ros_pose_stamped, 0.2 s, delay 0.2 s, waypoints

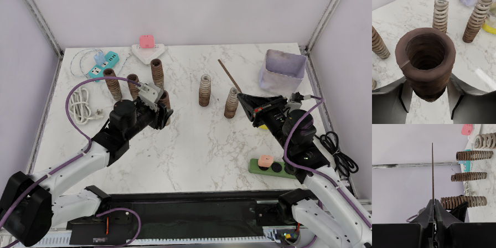R 275 -141 292, 90 43 -4, -4 -2 -100, 3. L 305 100 186, 77 -59 -23, -61 -80 0, 47. Camera -184 15 936, 49 1 -87, 2 -100 -1
right_pose: {position: {x: 0.2751, y: -0.1406, z: 0.2921}, orientation: {x: -0.610, y: 0.387, z: -0.370, w: 0.585}}
right_gripper: {position: 0.0028}
left_pose: {position: {x: 0.3052, y: 0.0996, z: 0.1864}, orientation: {x: 0.743, y: -0.251, z: 0.588, w: 0.198}}
left_gripper: {position: 0.0466}

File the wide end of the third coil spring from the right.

right_pose: {position: {x: 0.2456, y: -0.0515, z: 0.2972}, orientation: {x: -0.658, y: 0.274, z: -0.270, w: 0.647}}
right_gripper: {position: 0.0000}
left_pose: {position: {x: 0.2964, y: 0.0986, z: 0.1882}, orientation: {x: 0.736, y: -0.262, z: 0.588, w: 0.209}}
left_gripper: {position: 0.0013}
